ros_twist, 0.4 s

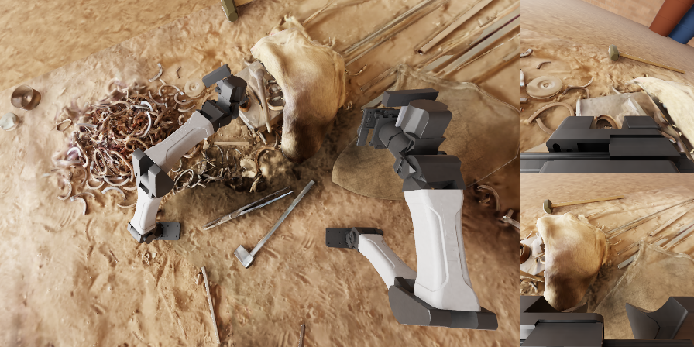R 330 -382 209, 73 1 -69, 2 -100 1, 74. L 546 45 76, 86 11 -50, 28 -92 27, 11. Camera 119 -126 794, 15 11 -98, 2 -99 -11

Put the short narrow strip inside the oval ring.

right_twist: {linear: {x: 0.000, y: 0.000, z: 0.000}, angular: {x: 0.00, y: 0.00, z: 0.00}}
right_gripper: {position: 0.074}
left_twist: {linear: {x: -0.001, y: 0.001, z: -0.001}, angular: {x: -0.01, y: -0.02, z: 0.00}}
left_gripper: {position: 0.026}
